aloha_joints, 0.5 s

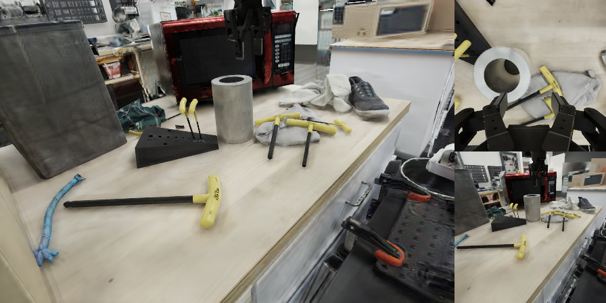R joints -185 -73 79 -97 -90 -5, 627 76 215, 1 0 -100, -1 -100 0, 58. Camera 208 572 303, 64 -60 -49, -71 -70 -8
[-3.235, -1.270, 1.384, -1.694, -1.570, -0.087, 0.68]

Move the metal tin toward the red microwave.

[-3.222, -1.213, 1.341, -1.702, -1.570, -0.076, 0.68]
